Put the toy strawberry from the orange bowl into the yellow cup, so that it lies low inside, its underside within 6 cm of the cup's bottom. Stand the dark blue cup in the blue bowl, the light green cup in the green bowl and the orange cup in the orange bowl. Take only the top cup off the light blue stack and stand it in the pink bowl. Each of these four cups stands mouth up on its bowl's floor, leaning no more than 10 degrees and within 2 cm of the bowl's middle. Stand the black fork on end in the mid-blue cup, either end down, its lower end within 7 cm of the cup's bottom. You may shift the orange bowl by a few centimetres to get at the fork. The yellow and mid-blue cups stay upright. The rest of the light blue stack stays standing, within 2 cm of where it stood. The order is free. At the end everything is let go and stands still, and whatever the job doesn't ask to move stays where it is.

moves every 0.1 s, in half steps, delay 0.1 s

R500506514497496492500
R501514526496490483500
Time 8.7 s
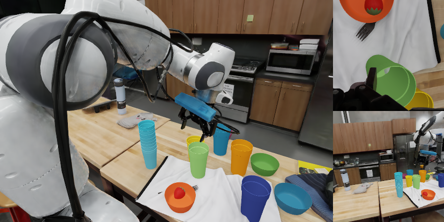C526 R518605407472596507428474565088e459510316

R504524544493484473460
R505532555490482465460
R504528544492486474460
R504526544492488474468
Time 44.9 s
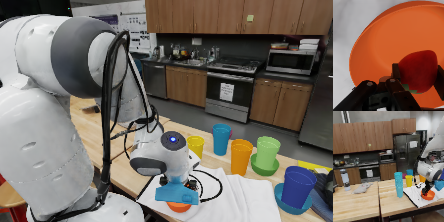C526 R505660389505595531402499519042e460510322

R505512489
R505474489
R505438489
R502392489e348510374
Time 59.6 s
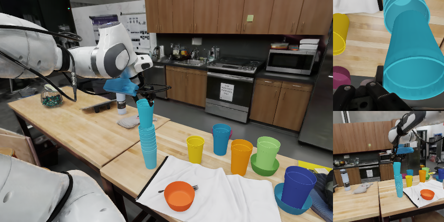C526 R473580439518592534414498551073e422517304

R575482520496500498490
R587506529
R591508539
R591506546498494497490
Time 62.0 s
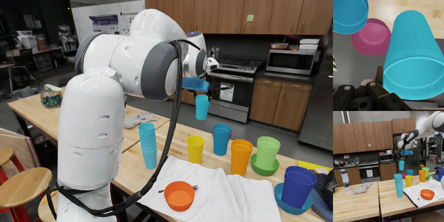C526 R543595475519592533417497556073e482521345

R588506546495502496490e551556562
R589506547495502496490
R587508547495500496490
R588510546494498495490
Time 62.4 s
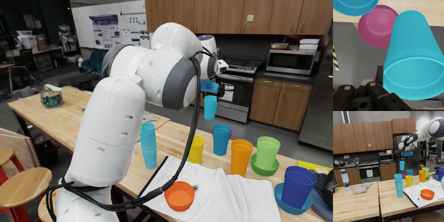C526 R555599481519592533418496558073e491529352

R587518544494498495490
R585526541493496493490
R575538538493496493490
R567546533493494493490
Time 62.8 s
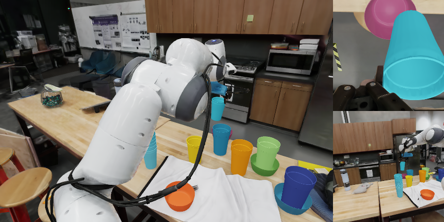C526 R566605487520592533420496559073e498539360

R547528525493494493490
R537528518493494493490
R527524510493494493490
R523522506493494493490
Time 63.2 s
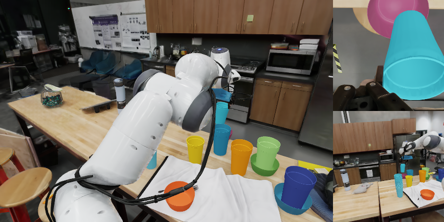C526 R573615491519593533420495560073e502548365

R520510503493492490490
R517506500493492490490
R516502501495492489490
R514500500495492489490
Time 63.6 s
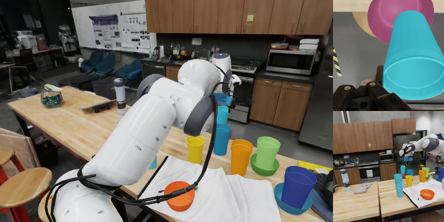C526 R574621492518593532420495560073e504552367

R514498500496492488490
R513498501496494488490
R513498501496494488490
R512498499496494491490
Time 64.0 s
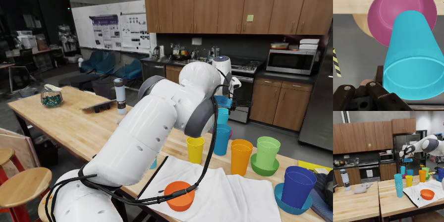C526 R574624492518593531420495560073e504553367

R510496498496494491490
R512490496498494490490
R513484498496494488490
R512480496496494488490
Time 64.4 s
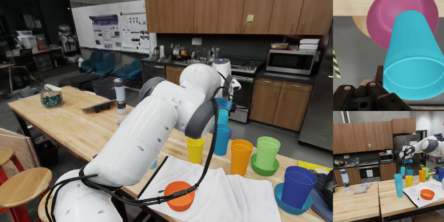C526 R574626492518593532420495560073e504554368

R509478496495494489490
R509478496495494489490
R509478496495494489490
R508478494496494491490
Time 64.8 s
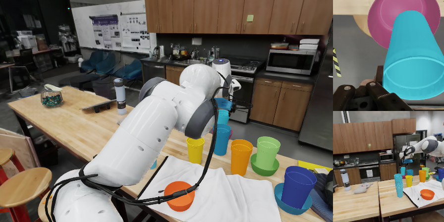C526 R575626492519593531420496559073e504554368

R505480494498496494490
R503484493
R500492493
R498500494
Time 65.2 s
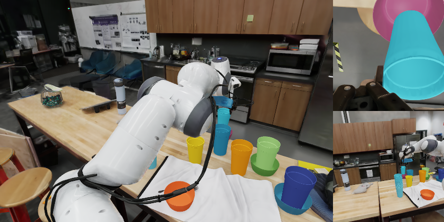C526 R576624492522592531418500558073e503554368

R494506495
R494508495
R493506497
R495502496
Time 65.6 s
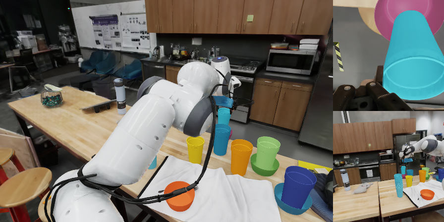C526 R576624492522593531418500557073e503553368

hold
hold
hold
hold
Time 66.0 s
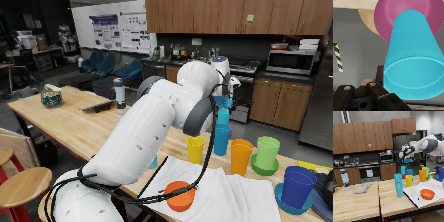C526 R576624492522593531418500557073e503553368

hold
hold
hold
hold
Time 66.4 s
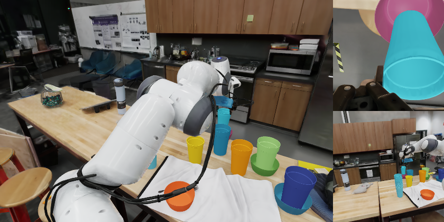C526 R576624491522593530418501557073e503553368

hold
R498500504
R498500504
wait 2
R498520504499500498490
R499538506
R499556506498500494490
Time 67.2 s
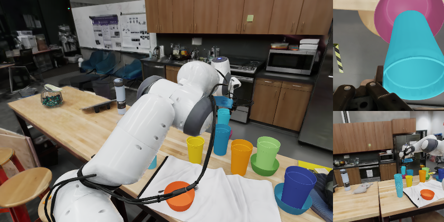C526 R575625491521593530418500557073e503553368

R505566507498500494490
R507564507497502492490
R509556509496502491490
R510542510498502490490
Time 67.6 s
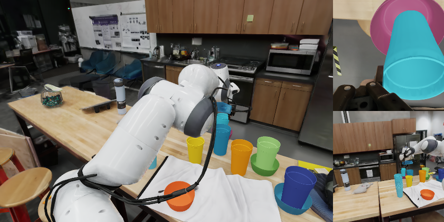C526 R574632491521593530418500557073e504554368

R511530512498500490490
R510522510499500491490
R511520509497500492490
R511516509497500492515
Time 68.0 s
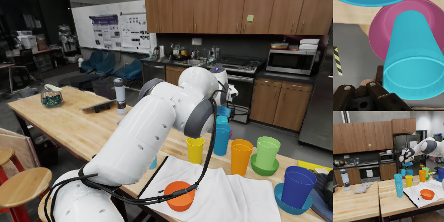C526 R574636491522593530418501557073e504555369

R511514509497500492515
R511512509497502492515
R511510509499502491509
R510510510500502493500
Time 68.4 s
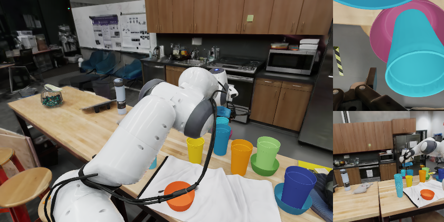C526 R574637491523593529418502557088e504555369

R508506511
R509502509
R506498505
R505496504
